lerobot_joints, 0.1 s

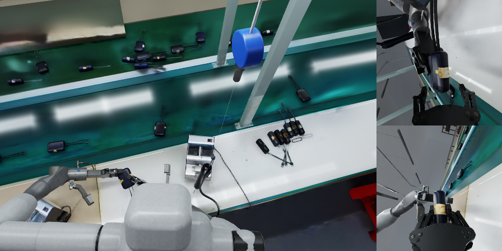R joints 4 12 -62 -84 82 0 24, 286 210 128, 42 90 14, 31 1 -95, 28. L joints -21 90 62 -95 71 -41 48, 300 268 135, 20 -89 -42, 2 43 -90, 72. Camera -35 -43 1296, 46 0 -89, 4 -100 2
{"right_j1.pos": 3.5, "right_j2.pos": 12.0, "right_j3.pos": -61.8, "right_j4.pos": -84.1, "right_j5.pos": 82.4, "right_j6.pos": -0.3, "right_j7.pos": 23.7, "right_grip.pos": 38, "left_j1.pos": -21.2, "left_j2.pos": 90.5, "left_j3.pos": 62.4, "left_j4.pos": -95.1, "left_j5.pos": 71.1, "left_j6.pos": -40.7, "left_j7.pos": 47.8, "left_grip.pos": 99}

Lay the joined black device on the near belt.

{"right_j1.pos": 4.9, "right_j2.pos": 13.0, "right_j3.pos": -63.3, "right_j4.pos": -85.2, "right_j5.pos": 76.2, "right_j6.pos": -3.3, "right_j7.pos": 21.0, "right_grip.pos": 16, "left_j1.pos": -22.6, "left_j2.pos": 95.9, "left_j3.pos": 61.0, "left_j4.pos": -103.8, "left_j5.pos": 61.1, "left_j6.pos": -41.6, "left_j7.pos": 30.9, "left_grip.pos": 99}
